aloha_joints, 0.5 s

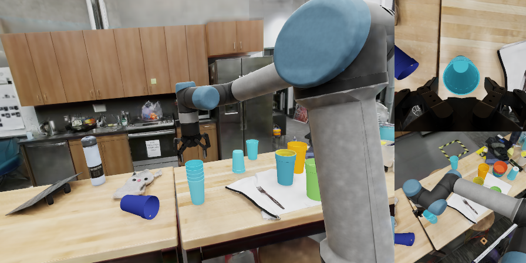R joints -163 -79 92 -103 -90 17, 502 291 200, 0 -1 -100, 0 -100 1, 85. Camera -211 438 495, 94 -23 -24, -26 -96 -10
[-2.848, -1.374, 1.601, -1.799, -1.573, 0.293, 1.00]

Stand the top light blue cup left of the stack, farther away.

[-2.848, -1.364, 1.647, -1.855, -1.574, 0.294, 1.00]
